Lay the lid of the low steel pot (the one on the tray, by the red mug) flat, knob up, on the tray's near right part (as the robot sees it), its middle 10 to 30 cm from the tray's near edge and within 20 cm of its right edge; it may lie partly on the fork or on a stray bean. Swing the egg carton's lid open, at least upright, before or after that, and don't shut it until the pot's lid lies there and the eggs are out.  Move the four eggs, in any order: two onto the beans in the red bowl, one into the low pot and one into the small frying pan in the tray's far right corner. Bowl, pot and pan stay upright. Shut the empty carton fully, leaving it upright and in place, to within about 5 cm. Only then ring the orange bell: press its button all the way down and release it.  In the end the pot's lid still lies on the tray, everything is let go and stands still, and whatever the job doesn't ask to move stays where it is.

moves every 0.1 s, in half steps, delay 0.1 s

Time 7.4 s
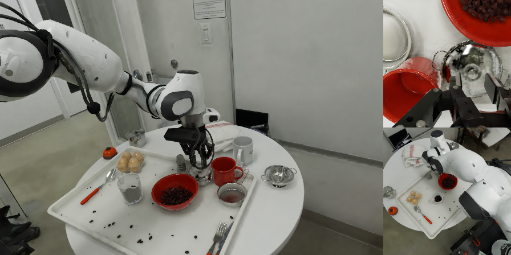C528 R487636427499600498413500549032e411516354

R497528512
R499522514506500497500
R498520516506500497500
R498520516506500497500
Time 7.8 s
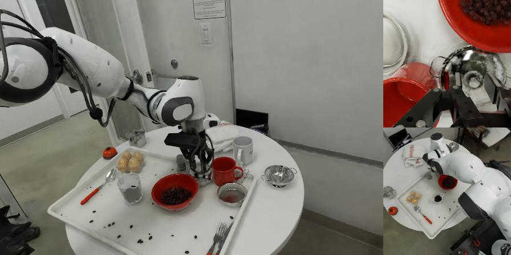C528 R486640427499600497413500548032e411519354

R498518516506502499500
R500514516506502499500
R501508514506500497500
R501504514506500499500
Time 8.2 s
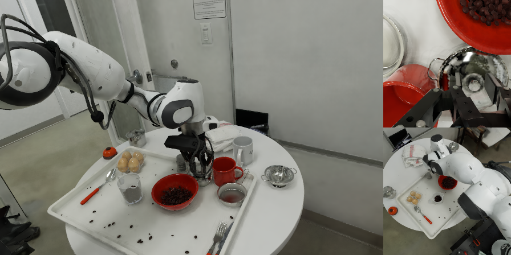C528 R486642427499600497413500549032e411521355

R501502514506500499500
R501504512506500499500
R499504510
R499504506
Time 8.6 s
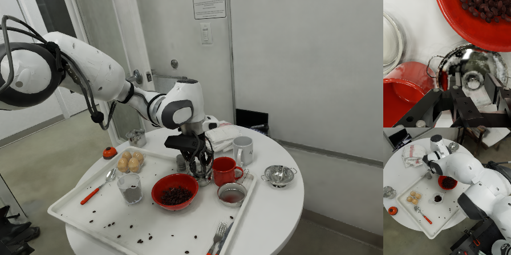C528 R486642428500600498413500548032e411521355

hold
hold
hold
hold
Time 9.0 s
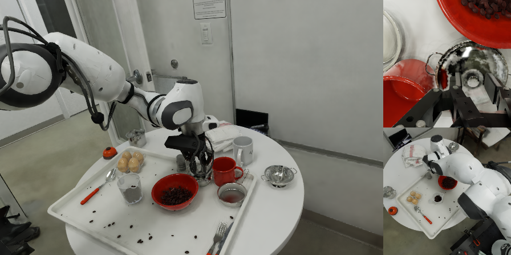C528 R486642429500600500413500549032e411521355

R496502498
R496502498
R496502498
R496502498
R496502498
R496502498
R496500498500500500468
R496498498500500500468
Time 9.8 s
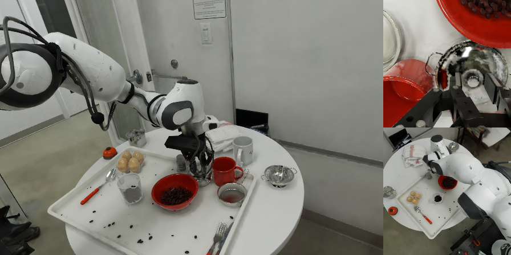C528 R486642429500600500413500549031e411521355

R496498496500500500471
R494500495498498500480
R495502493498498500485
R495502493498498500485
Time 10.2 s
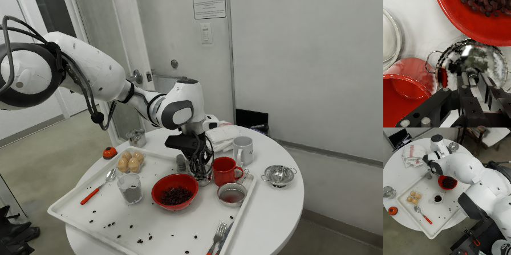C528 R486642429500600501413500549015e411521355

R483458492498500500485
R469414491
R470388459498494502490
R477370427498488500490
R488392396496484500490
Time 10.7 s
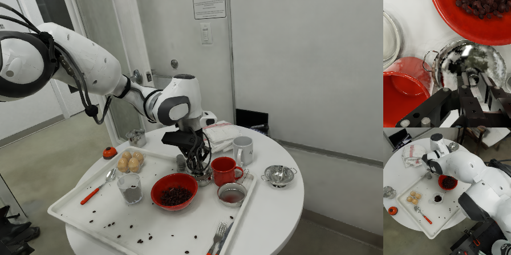C528 R484638429500600501413499549015e410516354

R492422377496484500490
R493450373496486500490
R494466403496490500490
R495476409496490498490
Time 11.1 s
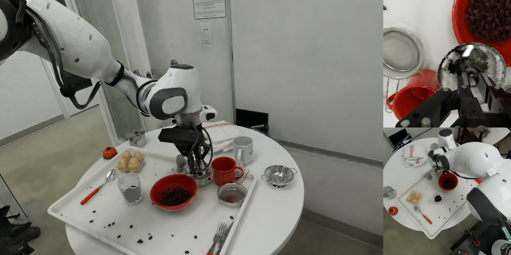C528 R484627414499600501409499542015e408500348

R497478411498488498490
R500478403498486498490
R502476424498490498490
R504476422498490498490
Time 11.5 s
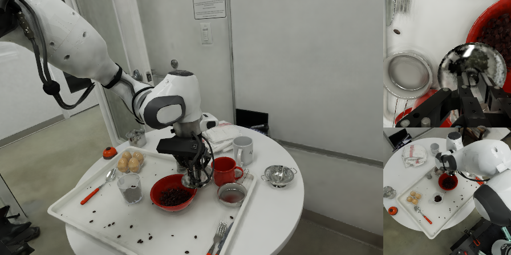C528 R483628402499600500407499537015e408494344

R506480420500488498490
R506484416500486498490
R505482430500490498490
R506486442500490498490
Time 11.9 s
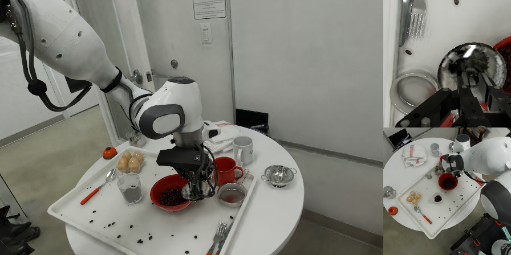C528 R484630390499600500405499532015e409490341

R504488456500492498490
R504492464500492498490
R505492470502492498490
R509490475502494498490
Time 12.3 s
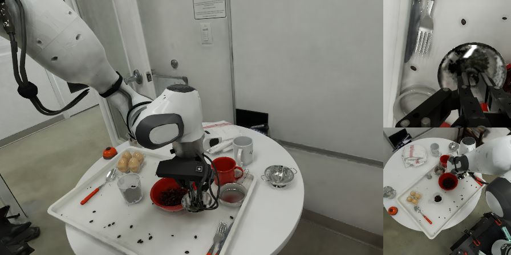C528 R483632382499600499404499529015e410489338

R510486479
R512482483502496498490
R512482485
R511482487
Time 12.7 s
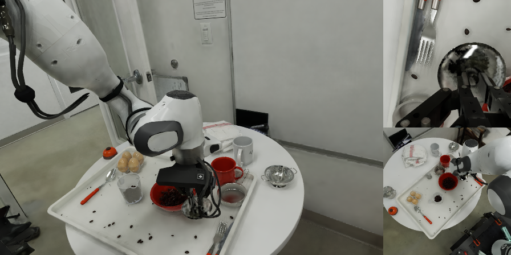C528 R483635378499600499404500526015e411489337

R511482487502496498490
R511480493
R510478497
R512474501
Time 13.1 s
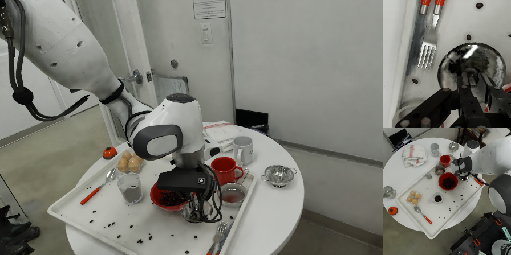C528 R483636376499600499403500525015e412489336

R512474503
R512474503
R512474503
R510476501
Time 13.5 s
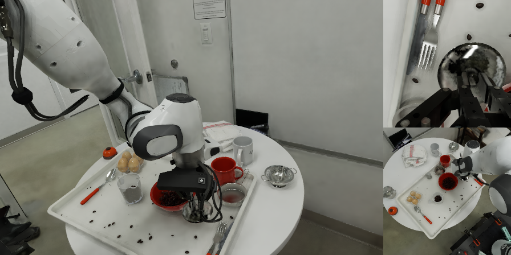C528 R484635376500600500403500525015e412488336

R506484501
R500492498
R496500498
R496504498
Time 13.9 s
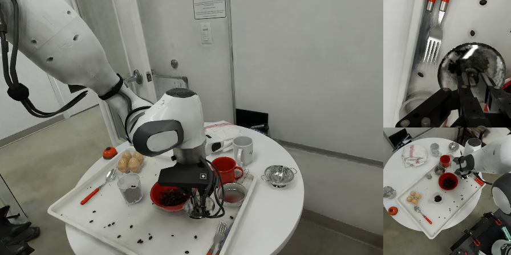C528 R485632377501600501403501525015e412487335

R496504498
hold
hold
hold
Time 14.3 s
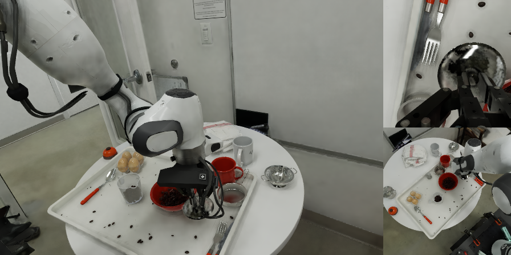C528 R485632376500600501403500524015e412487335

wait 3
R504530502
R504554502
R504570502
R510564505
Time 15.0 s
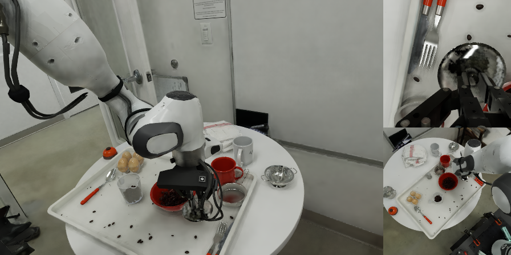C528 R483635376499600500403499524015e412488335

R515562510
R517556512
R519550514
R517546514
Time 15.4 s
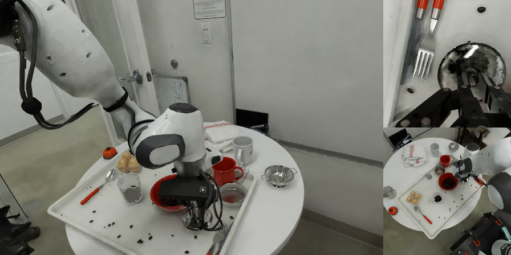C528 R483642375498600499403498524015e415492337

R517540514
R517538514
R515534512
R515534512
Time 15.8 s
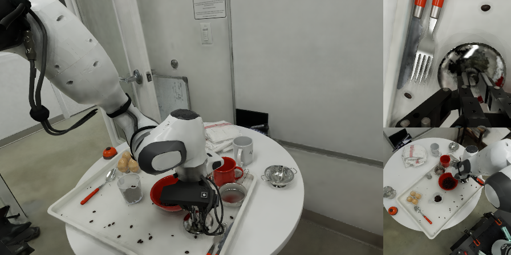C528 R483646375498600498403498524015e416496338

R515534512
R515530512
R515524512
R513518511
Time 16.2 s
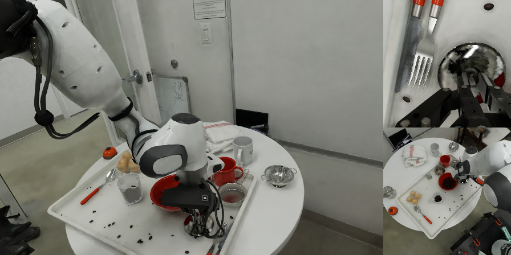C528 R483649375498600498403498524015e417497338

R513516511
R513514511
R509514509
R508510505
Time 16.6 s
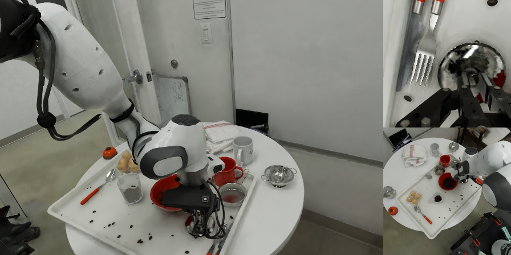C528 R484650376499600499403500525015e418499339

R504506502
hold
hold
hold
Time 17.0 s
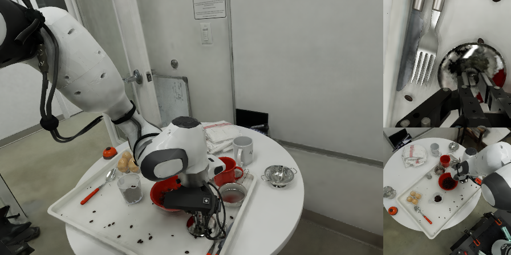C528 R485651377500600500403500525015e418500339

hold
hold
R498498498498500502540
R498496498498500502540
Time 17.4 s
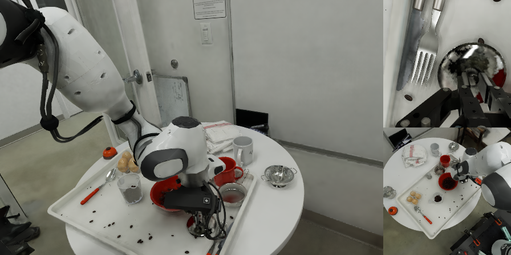C528 R485651377500600500403500524016e418500339

R498450500498500500540
R496404502498500498540
R474376519495500489540
R444358535493498485540
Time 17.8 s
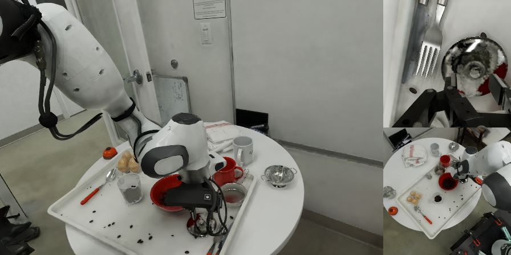C528 R487647378502600502403502524047e416497339

R413380546489500485534
R399408548489500485525
R401432542490502483516
R432458517491504487507
